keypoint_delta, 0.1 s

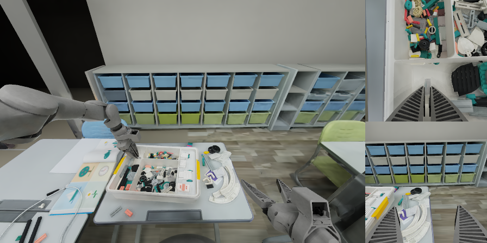R 282 453 287, -1 38 92, 100 0 1, 119. L -287 627 572, 18 98 9, -10 11 -99, 10. Base. Camera 666, 0 55 84, 100 0 0

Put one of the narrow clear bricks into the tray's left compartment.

R500500500500500500500500500 L501504501500500505499501494 B500500500
